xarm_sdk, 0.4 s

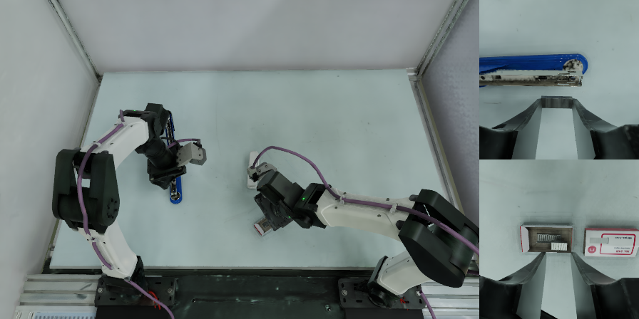R 192 -51 54, 40 32 -86, 60 -80 -2, 29. L 297 254 65, -6 -26 -96, -98 -17 10, 34. Camera -170 3 961, 51 4 -86, 2 -100 -4
right.set_servo_cartesian([192.1, -50.6, 53.9, -178.8, -30.8, 36.1])
right.set_gripper_position(285)
left.set_servo_cartesian([297.3, 253.9, 64.6, 173.8, -14.0, -78.7])
left.set_gripper_position(333)

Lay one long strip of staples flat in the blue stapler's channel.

right.set_servo_cartesian([191.5, -53.4, 50.2, -179.7, -31.2, 35.6])
right.set_gripper_position(288)
left.set_servo_cartesian([301.2, 247.7, 71.4, 174.1, -17.7, -79.7])
left.set_gripper_position(287)
